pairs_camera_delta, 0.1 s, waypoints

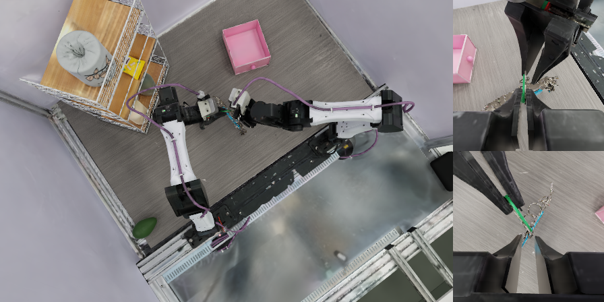R 36 -131 1026, -76 -24 61, 37 -92 10, 21. L -13 -132 990, 93 -22 28, 27 96 -13, 3. Camera 1181, 0 -11 -99

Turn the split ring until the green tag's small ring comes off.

R: position x=+0 y=-2 z=+0 rotation rx=+0.4 ry=-0.5 rz=+0.1 grip=-21 | L: position x=-1 y=+0 z=+1 rotation rx=-0.1 ry=+0.0 rz=-0.3 grip=-3
